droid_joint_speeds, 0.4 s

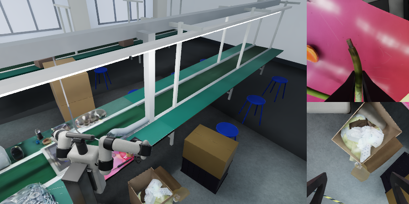R joints -65 89 -89 -130 -4 30 -51, 267 -297 156, -1 0 -100, 100 -1 -1, 89. L joints -55 40 -113 -124 20 57 4, 173 65 34, 11 -12 -99, -96 23 -14, 9. Camera -748 -570 1439, 83 12 -55, 15 -99 0

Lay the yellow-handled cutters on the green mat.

[0.00, 0.00, 0.00, 0.00, 0.00, 0.00, 0.00, 0.01, -0.18, 0.54, -0.41, -0.13, -0.64, -0.56, -0.08, 1.00]
